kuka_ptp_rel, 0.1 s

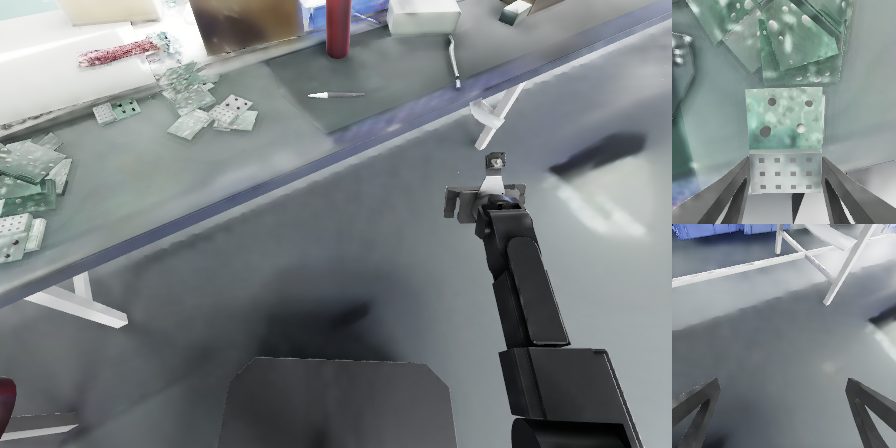R joints -6 8 1 -85 0 -1 35, 607 -269 -82, 83 -10 -55, -2 -99 15, 99. L joints 25 -99 -58 110 105 26 -36, 387 529 71, 27 9 -96, 29 -96 -1, 54. Torso joints 120. Base. Camera 216 26 437, 50 0 -87, 3 -100 2

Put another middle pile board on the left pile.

R: GRIP(98.9)
L: PTP_REL {A1 -0.26, A2 0.91, A3 -0.43, A4 -0.60, A5 -0.16, A6 -0.27, A7 0.74}
L: GRIP(42.8)
